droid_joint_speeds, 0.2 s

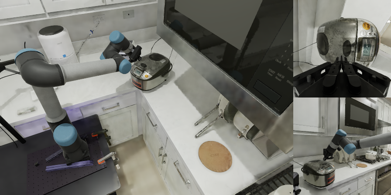R joints -166 -85 99 -142 -85 84, 587 307 260, 57 23 -79, -73 -29 -62, 1. Camera 204 -655 927, 29 63 -72, 91 -42 0

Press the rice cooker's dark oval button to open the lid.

[-0.04, 0.04, 0.01, -0.05, 0.03, -0.04, 1.00]
